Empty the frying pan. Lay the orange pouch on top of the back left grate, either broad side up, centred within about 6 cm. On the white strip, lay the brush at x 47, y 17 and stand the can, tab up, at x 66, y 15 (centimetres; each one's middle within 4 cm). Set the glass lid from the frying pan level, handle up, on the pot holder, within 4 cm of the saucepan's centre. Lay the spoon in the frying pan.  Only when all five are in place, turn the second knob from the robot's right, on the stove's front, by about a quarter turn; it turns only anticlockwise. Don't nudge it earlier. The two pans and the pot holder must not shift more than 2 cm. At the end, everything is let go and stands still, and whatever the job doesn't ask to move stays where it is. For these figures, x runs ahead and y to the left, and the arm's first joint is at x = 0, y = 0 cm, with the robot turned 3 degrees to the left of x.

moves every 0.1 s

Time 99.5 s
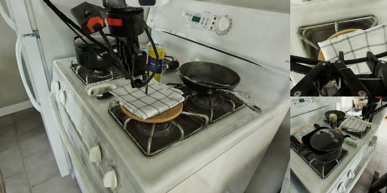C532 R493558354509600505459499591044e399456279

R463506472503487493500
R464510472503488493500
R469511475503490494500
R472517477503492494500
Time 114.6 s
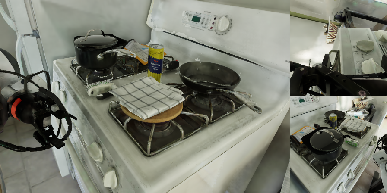C532 R456584336583511445480597489088e412467330

done
